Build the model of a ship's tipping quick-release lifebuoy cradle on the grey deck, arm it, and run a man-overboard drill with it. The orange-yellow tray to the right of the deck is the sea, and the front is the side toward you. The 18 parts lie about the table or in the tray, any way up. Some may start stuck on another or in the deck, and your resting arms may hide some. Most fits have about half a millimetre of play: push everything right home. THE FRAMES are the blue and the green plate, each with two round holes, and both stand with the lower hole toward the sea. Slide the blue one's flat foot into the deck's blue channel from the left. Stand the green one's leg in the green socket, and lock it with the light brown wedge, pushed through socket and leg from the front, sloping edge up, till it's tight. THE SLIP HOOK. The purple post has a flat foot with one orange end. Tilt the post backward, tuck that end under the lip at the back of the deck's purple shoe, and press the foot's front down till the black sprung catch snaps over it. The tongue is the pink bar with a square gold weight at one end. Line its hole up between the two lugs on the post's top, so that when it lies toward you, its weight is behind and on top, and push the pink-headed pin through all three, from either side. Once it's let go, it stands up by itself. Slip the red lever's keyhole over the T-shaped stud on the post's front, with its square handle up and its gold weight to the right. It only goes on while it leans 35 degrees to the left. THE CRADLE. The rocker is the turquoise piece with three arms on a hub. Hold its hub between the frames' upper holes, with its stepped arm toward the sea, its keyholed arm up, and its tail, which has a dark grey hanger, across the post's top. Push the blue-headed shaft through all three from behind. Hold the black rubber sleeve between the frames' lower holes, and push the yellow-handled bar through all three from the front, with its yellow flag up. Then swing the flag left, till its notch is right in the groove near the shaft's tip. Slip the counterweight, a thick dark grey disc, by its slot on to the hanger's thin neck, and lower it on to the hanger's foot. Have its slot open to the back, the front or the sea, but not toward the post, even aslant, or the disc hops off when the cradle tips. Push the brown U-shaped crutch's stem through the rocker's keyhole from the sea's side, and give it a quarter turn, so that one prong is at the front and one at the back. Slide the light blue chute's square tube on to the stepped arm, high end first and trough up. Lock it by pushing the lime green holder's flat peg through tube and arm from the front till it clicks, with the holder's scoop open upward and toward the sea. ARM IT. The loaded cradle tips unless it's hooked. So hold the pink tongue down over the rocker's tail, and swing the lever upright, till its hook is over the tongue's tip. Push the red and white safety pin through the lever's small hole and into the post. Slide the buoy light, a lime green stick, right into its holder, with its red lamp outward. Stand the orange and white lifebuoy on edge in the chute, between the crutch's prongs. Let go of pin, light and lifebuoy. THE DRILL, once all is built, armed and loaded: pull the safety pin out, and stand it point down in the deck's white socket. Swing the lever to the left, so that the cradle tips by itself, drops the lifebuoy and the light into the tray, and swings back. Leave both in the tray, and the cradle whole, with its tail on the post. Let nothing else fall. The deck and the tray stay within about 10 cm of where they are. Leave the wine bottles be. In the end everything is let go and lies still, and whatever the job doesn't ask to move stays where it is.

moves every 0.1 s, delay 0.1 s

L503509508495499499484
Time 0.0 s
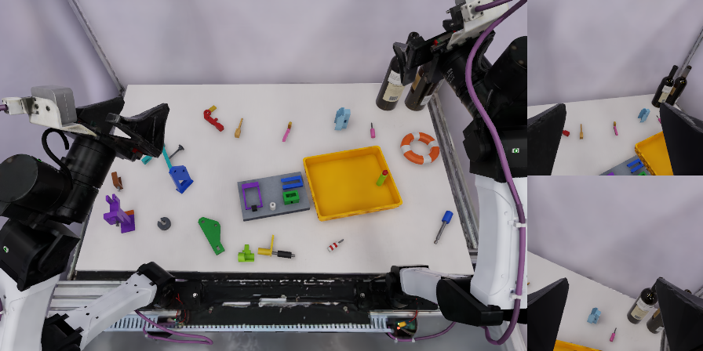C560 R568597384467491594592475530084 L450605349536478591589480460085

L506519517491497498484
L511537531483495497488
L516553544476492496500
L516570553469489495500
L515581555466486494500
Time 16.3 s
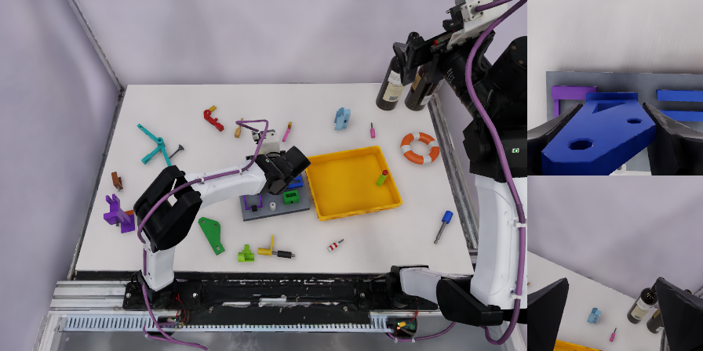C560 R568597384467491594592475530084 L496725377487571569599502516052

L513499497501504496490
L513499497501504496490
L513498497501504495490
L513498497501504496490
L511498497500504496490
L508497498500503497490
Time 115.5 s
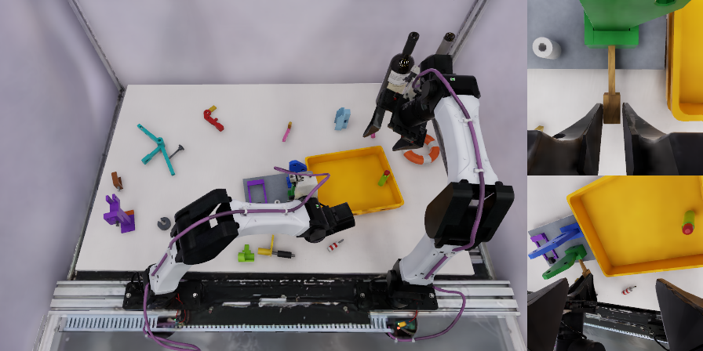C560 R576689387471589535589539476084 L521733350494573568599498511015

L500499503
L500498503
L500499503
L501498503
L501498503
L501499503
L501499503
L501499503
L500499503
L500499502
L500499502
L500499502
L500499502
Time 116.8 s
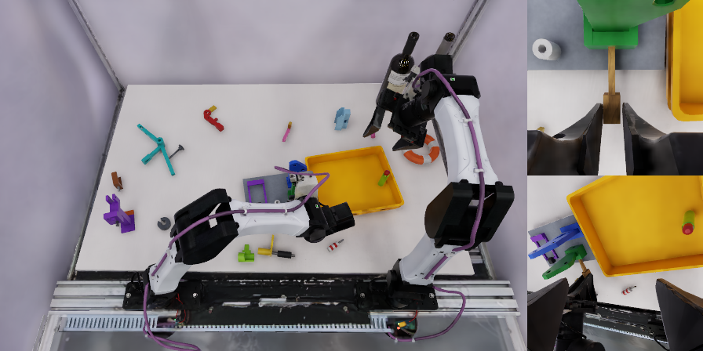C560 R576689387471589535589539476084 L521733350494573569599498511015

L501499505501498500490
L501499508502496500490
L500499511502498500490
L499499514502500500490
L498499514502503500490
L497500509501505500490
L500500499500504501490
L502498495499501501490
L503499494
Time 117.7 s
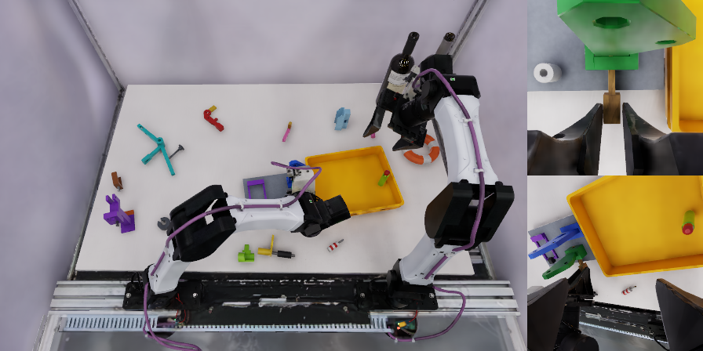C560 R576689387471589535589539476084 L520733355496571571599496510015

L503499494
L503499494
L503499494
L504499494
L503499495
L502499496
L502499496
L502499497
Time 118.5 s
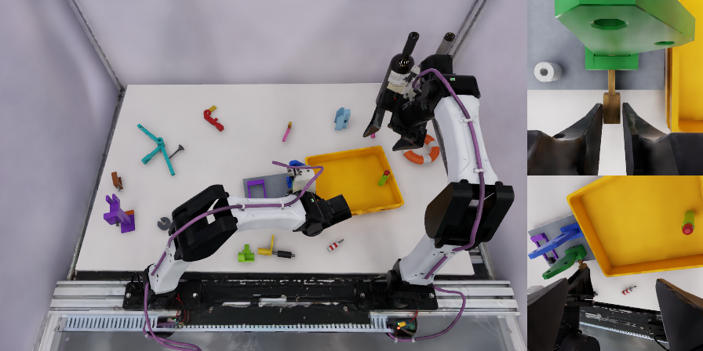C560 R576689387471589535589539476084 L520733355495571570599497511015

L502499497
L501499497
L502499497
L501499498
hold
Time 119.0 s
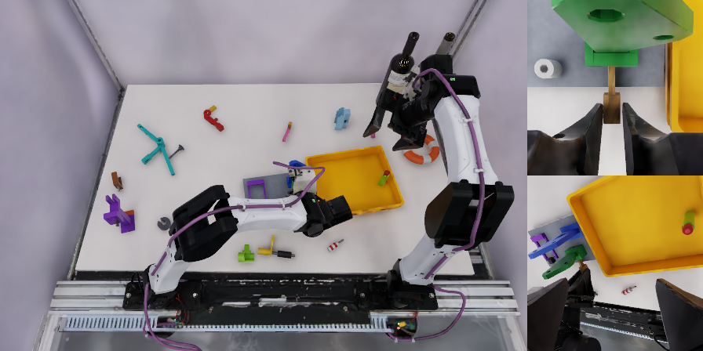C560 R576689387471589535589539476084 L520733354494572570599498510015

L501500502
L501500502
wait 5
L500500506500498499490
L500501510500496499490
L500501512500498499490
L499501515500500499490
L498501514501503500490
L498501511501505500490
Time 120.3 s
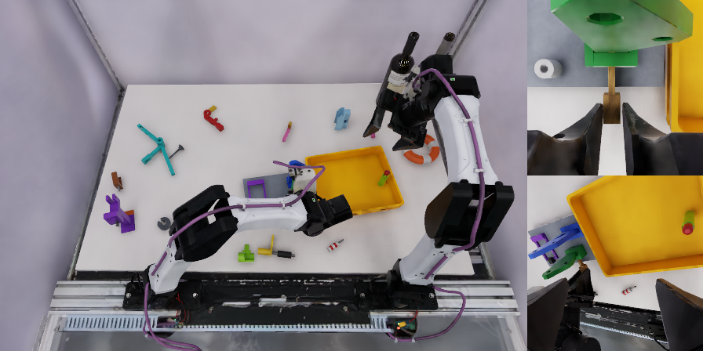C560 R576689387471589535589539476084 L520733355494572569599498510015

L499501508501502500490
L501500504501500499490
L502499502
L502499502
L502499503
L502500503
L502499503
L502499502
L502499502
L502499502
L502499502
L502499502
L502500502
L502500502
L502500502
L501500504501496499490
L501500506500493499490
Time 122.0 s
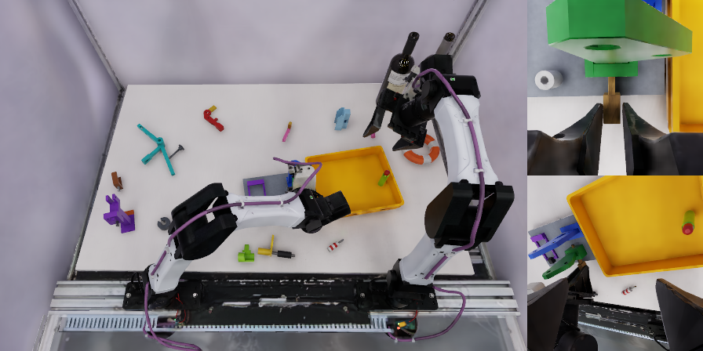C560 R576689387471589535589539476084 L520733356495572569600498509015

L499500506501498499490
L498500505501503499490
L497500504501505498490
L497500504502506498490
L499500504501501498490
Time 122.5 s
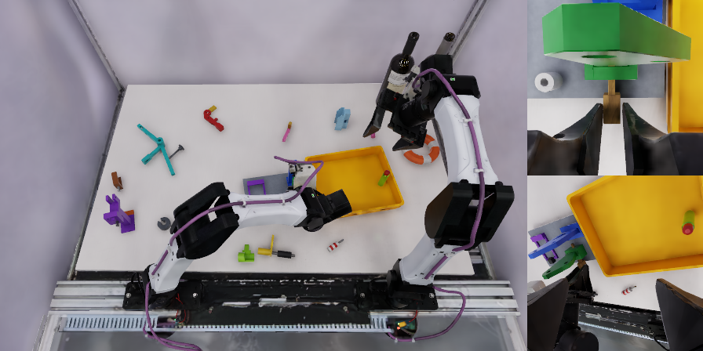C560 R576689387471589535589539476084 L520733357494572569600499509015

L501500504501496498490
L501500505500495498490
L501500505500494499490
L499500506501499499490
L497500506501503498490
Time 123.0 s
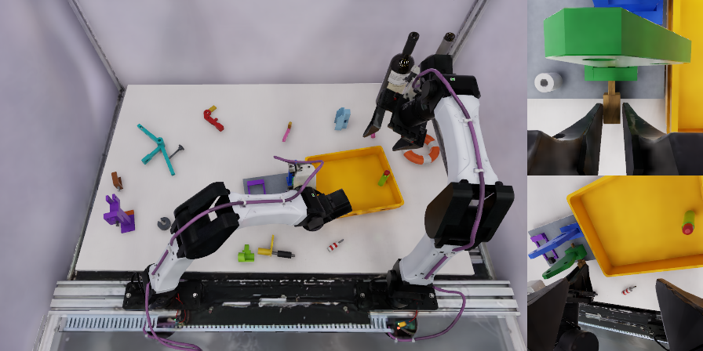C560 R576689387471589535589539476084 L520733357493572569599499512015

L497500505501505498490
L497500505501506498490
L499500504501502498490
L500500504501499498490
L500500504
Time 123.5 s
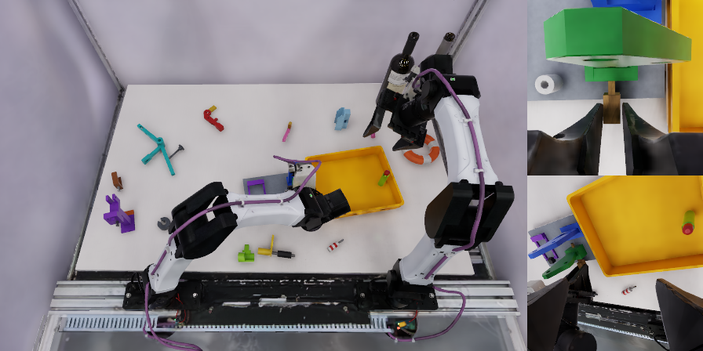C560 R576689387471589535589539476084 L520733357495572569600499509014

L500500504
L500500504
L500500504
L500500504
L500500504
L500500503
L500500503
L500500503
L500500503
L500500503
L500500502
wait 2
L500500501501499500528
L500500501501499500528
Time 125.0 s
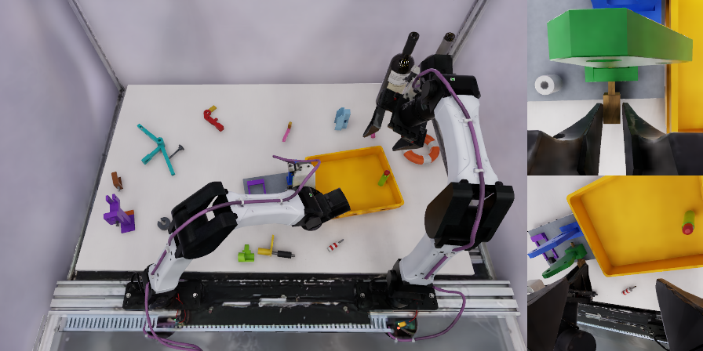C560 R576689387471589535589539476084 L520733358495572569600498509015

L500500501501500500526
L494503492498501504500
L493505485496503506500
L492506485495503507500
L492506486496502507500
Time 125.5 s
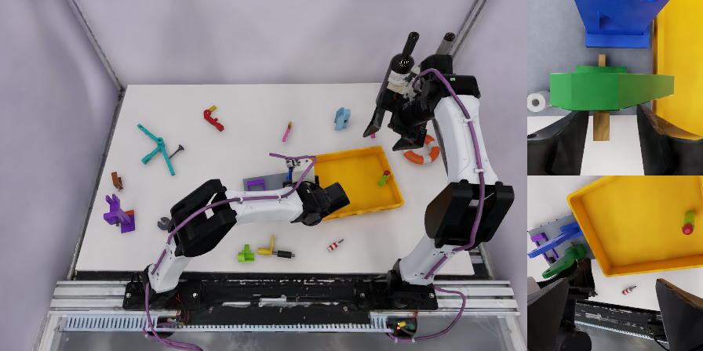C560 R576689387471589535589539476084 L521732362497569572599492512041

L492505488496502506500
L494504491497501504500
L496503495497501502500
L498503498
L500502499
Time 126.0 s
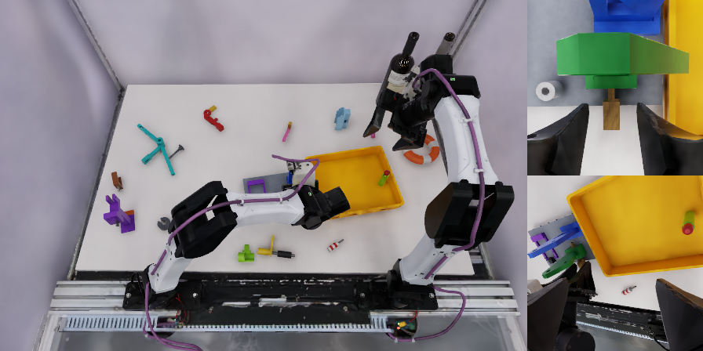C560 R576689387471589535589539476084 L520732359495571571599497510041

hold
hold
hold
hold
hold
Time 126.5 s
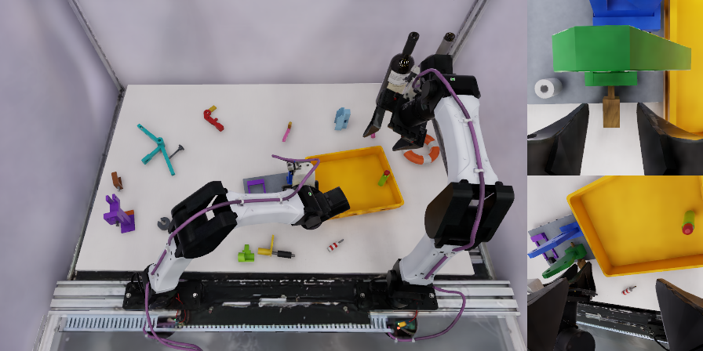C560 R576689387471589535589539476084 L520733359495572570599497510041

hold
hold
L500493497501500500509
L500486494502500501509
L501479491501500500507
L503471490
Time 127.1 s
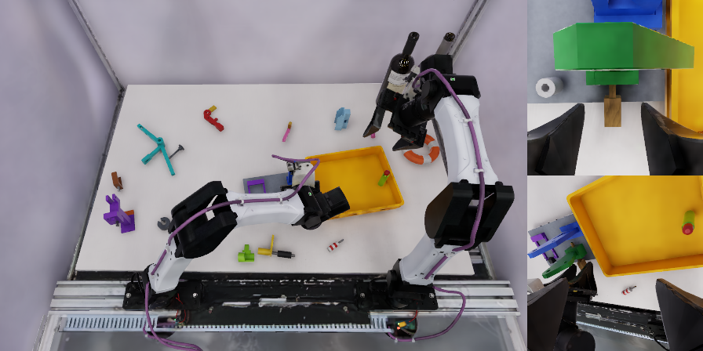C560 R576689387471589535589539476084 L519733358494572569599499510050

L508457490503500498500
L511447491503499496500
L510431494503499497500
L507421497503498498500
L496421503502498500500
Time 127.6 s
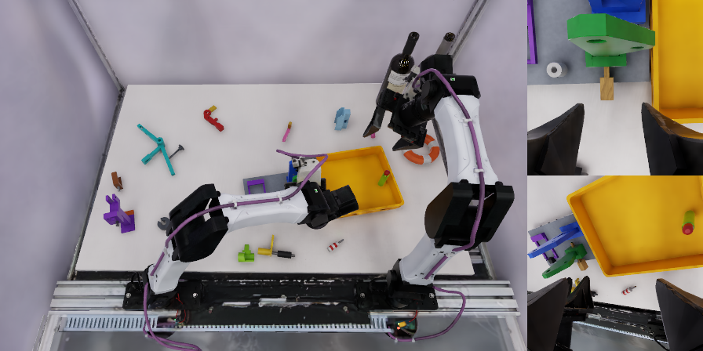C560 R576689387471589535589539476084 L523717355496572569600496509050

L484428507501497502500
L460448518496496508500
L443461529493495511500
L424471542489494512500
L414475546487494511500
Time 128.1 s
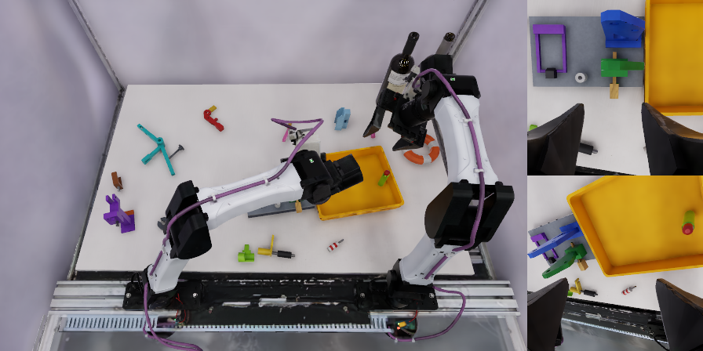C560 R576689387471589535589539476084 L516699361491574567599500514050

L413479540485497509500
L414484532484499507500
L414492521483501506500
L415498515482502506500
L415501509482502504500
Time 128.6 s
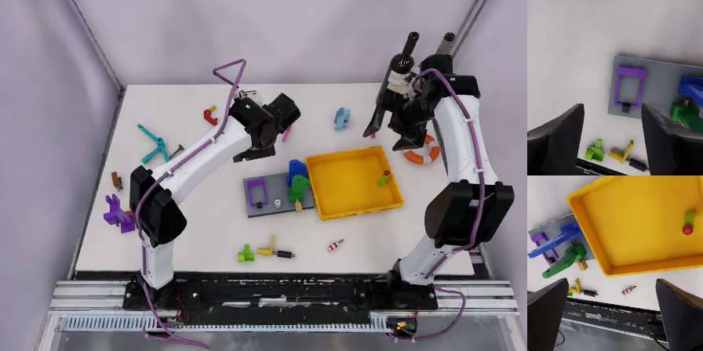C560 R576689387471589535589539476084 L478692378476583550596512525050

L416500506482503501500
L416502498483503499500
L416502493484504497500
L418503485486505495500
L421504482488506493500
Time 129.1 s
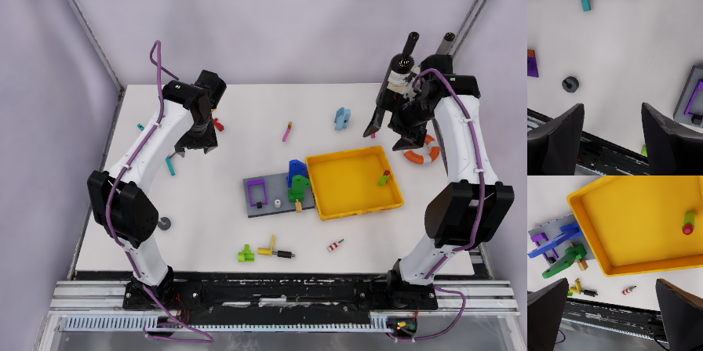C560 R576689387471589535589539476084 L442692378474592529594517528050

L424505476490506491500
L426506473493506490500
L430508467496507489500
L433510462498508488500
L440512458502509488500
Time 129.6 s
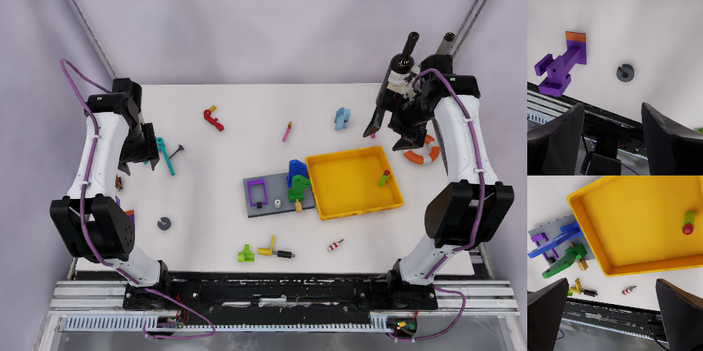C560 R576689387471589535589539476084 L410694363484597517595511531050

L446514456504509489500
L457519459507510490500
L466522464509511492500
L480528480509511495500
L490531493509510497500
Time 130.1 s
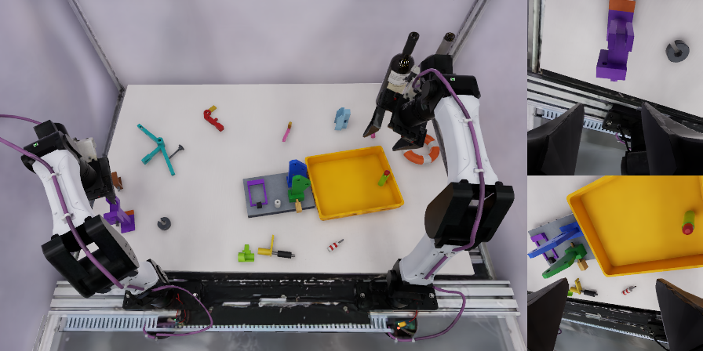C560 R576689387471589535589539476084 L391702342495598519595498532050

L497524508508509499500
L500516515507507500500
L498506516506504501500
L498503514505503500500
L500502510504503499500
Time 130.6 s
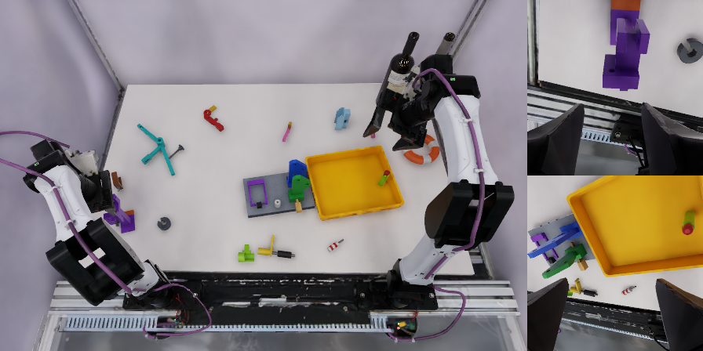C560 R576689387471589535589539476084 L391707342496597522597498526050

L501502509503503499500
L501502508503502499500
L501502508503502499500
L501502507503502499500
L502503505
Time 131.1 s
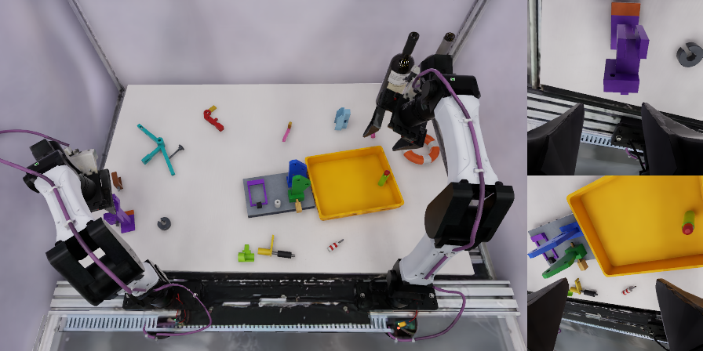C560 R576689387471589535589539476084 L391707343497597524597497525050

L502503503
L502502501
hold
hold
hold
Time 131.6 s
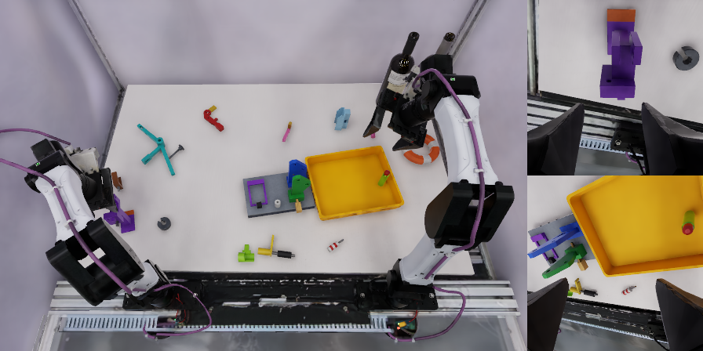C560 R576689387471589535589539476084 L391708344498597526597496524050

L501504500
L502508500500500500500
L502516500500501500500
L502521501
L501525502500501501500
L500527503
L498528504
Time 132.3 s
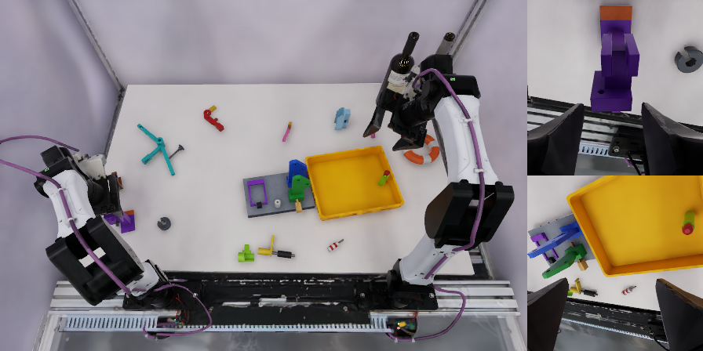C560 R576689387471589535589539476084 L393717343500597524597495522050

L496528503
L495521504502500502500
L494516504503500502500
L494508504503500503500
L495503504502499502500
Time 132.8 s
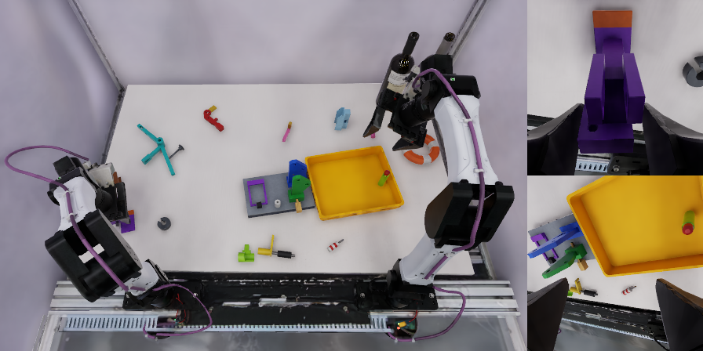C560 R576689387471589535589539476084 L393726343500597524598495521050

L496500502
L496499502
L497499501
L497499500
L498498500
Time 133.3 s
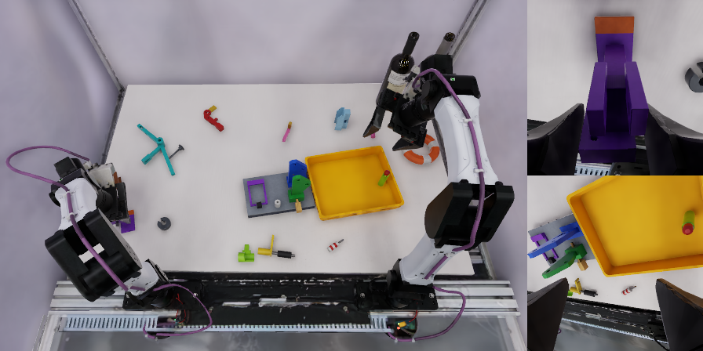C560 R576689387471589535589539476084 L393726344499597525598495521050

L498498500
L498499500
L498499500
L498499500
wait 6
L499499500500500501460
L499499500500500501460
L499499500500500501460
L499499501500500500465
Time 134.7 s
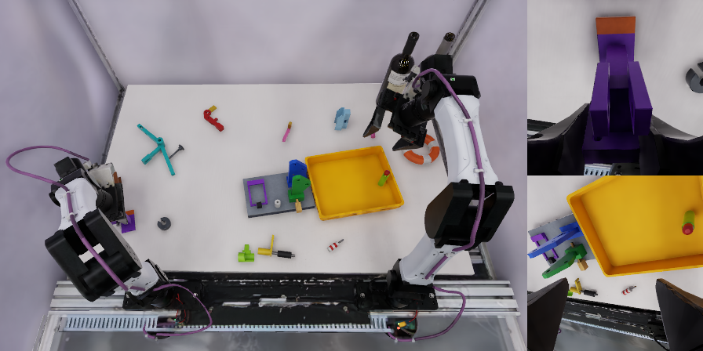C560 R576689387471589535589539476084 L393726344499597525598496521036

L499499501500500500465
L500499501500500500465
L500499501
L500499501
L499499500
L499499500
L502489503
L505479505500500498490
L516469519499501497490
L528464530497502494490
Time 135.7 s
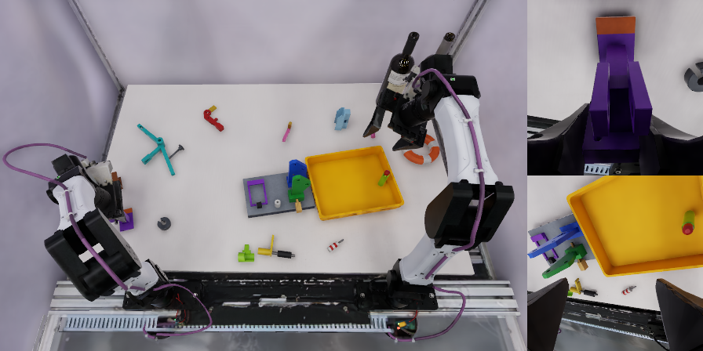C560 R576689387471589535589539476084 L392723345498597525597496522036

L552468543494504491490
L567473547491503489490
L578479541489501490490
L583482535488499491490
L585485524488497493490
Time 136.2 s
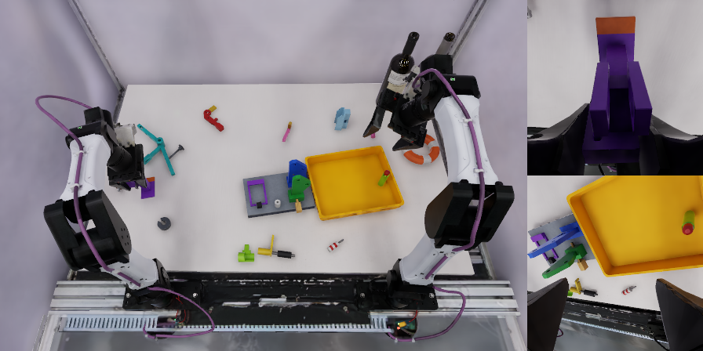C560 R576689387471589535589539476084 L415710369509598520599489511036

L585487517487496495490
L587490508487496497490
L587491502487496498490
L588494492488496500490
L587495486488496501490
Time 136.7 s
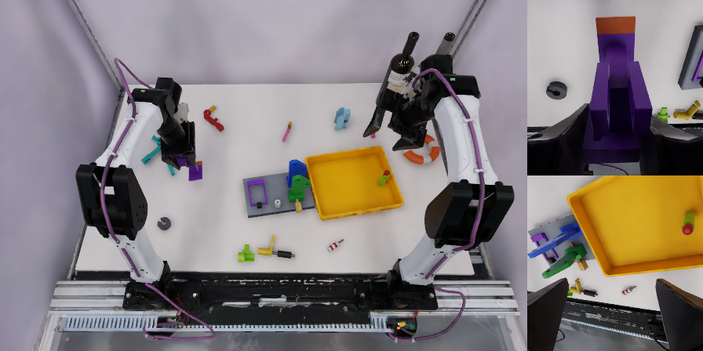C560 R576689387471589535589539476084 L449706378513599510599486509036

L584498478489496503490
L582500473489496504490
L570504469490496504490
L561505467491496505490
L539507471493496505490
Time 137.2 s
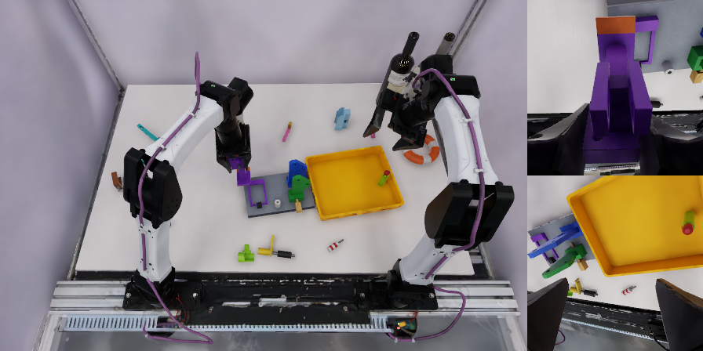C560 R576689387471589535589539476084 L483707372511599500599489508036

L524507477495496504490
L510511484497496504490
L502514489497497503490
L497516492498498503490
L495516492497499503490
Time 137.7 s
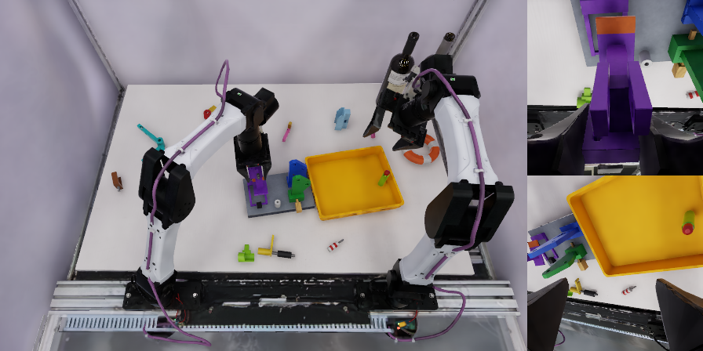C560 R576689387471589535589539476084 L490710368509600498599491512036

L495511493498500502490
L496507494
L496506493
L496504493
L495504492498500502490
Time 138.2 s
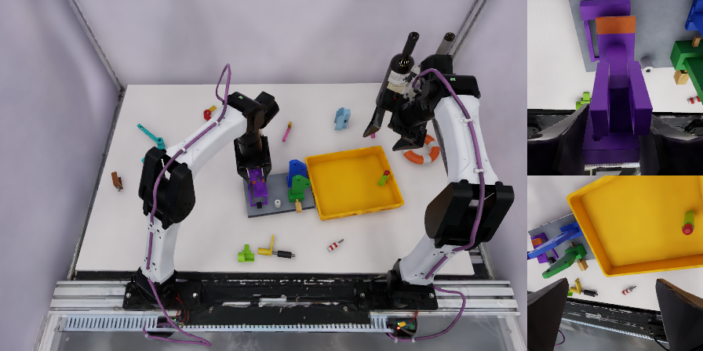C560 R576689387471589535589539476084 L490712368509600499599491512036

L495503492498500502490
L495502493
L497499495
L499497497
L499497498
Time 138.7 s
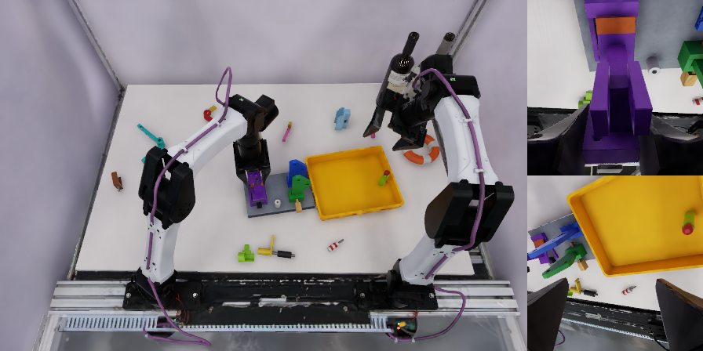C560 R576689387471589535589539476084 L489714366508600497599493512036

L499496498
L500496499
L500496499
L500497499
L500497499
L500498498
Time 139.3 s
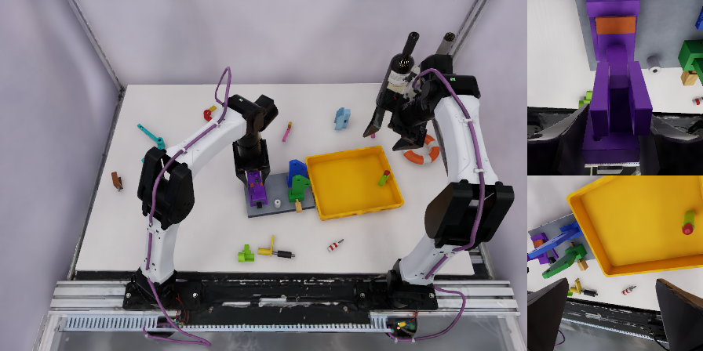C560 R576689387471589535589539476084 L489713366508600497599493512036

hold
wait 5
L501501500
L500502500
L500504499
L500506498499500501490
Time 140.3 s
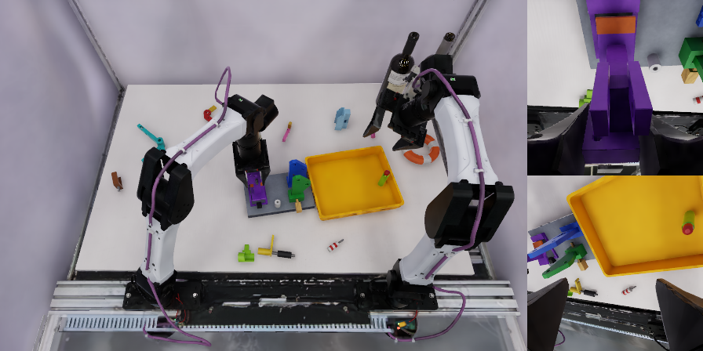C560 R576689387471589535589539476084 L489713366507600497599493512036

L501506499
L502506500
L501506501
L501505501
L501504502
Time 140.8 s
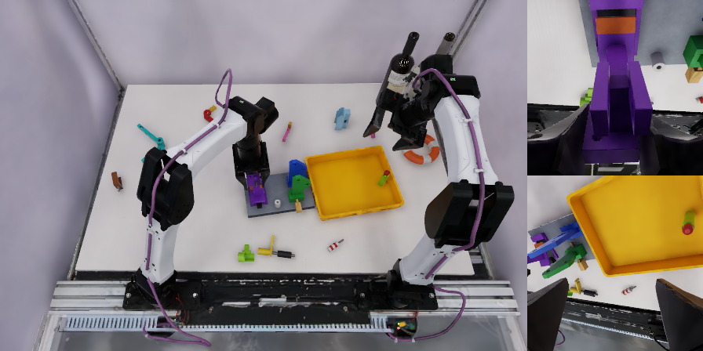C560 R576689387471589535589539476084 L489714364506600495599494512036

L502504503
L502504503
L502503503
L501503502
L501503501
L500503501
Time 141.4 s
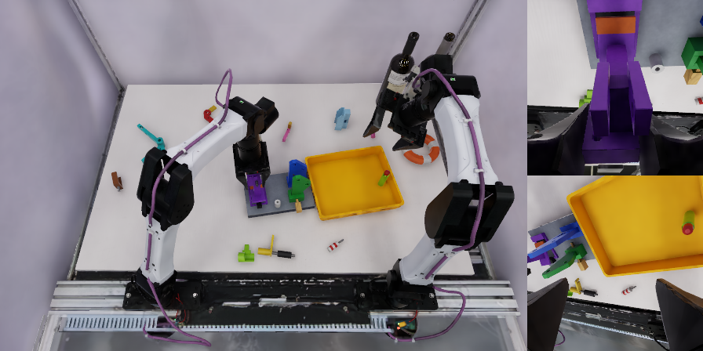C560 R576689387471589535589539476084 L489714365507600496599494512036

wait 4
L500503500
L500505500
L500508500
L499509500
L500508500
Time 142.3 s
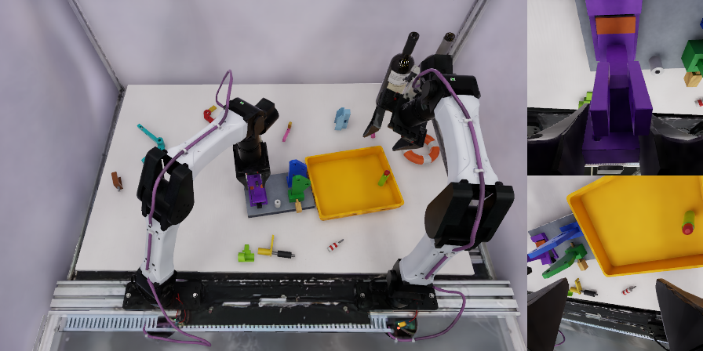C560 R576689387471589535589539476084 L489715365507600496599494512036

L500505501
L500503501
L500503501
L500503501
L500503501
L500503500
L500502500
L500502500
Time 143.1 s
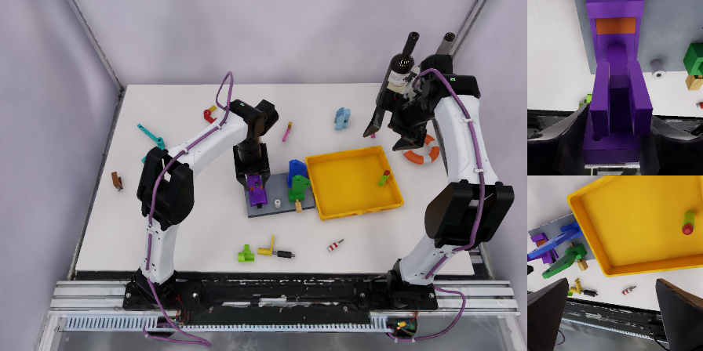C560 R576689387471589535589539476084 L489716365507600496599494512036

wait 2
L500501502
L499501504
L498501508501499500490
L498501512503499501490
L500503508507500501490
L501505504512500502490
L501506502513500502490
L500506504514499503490
L500505507510499502490
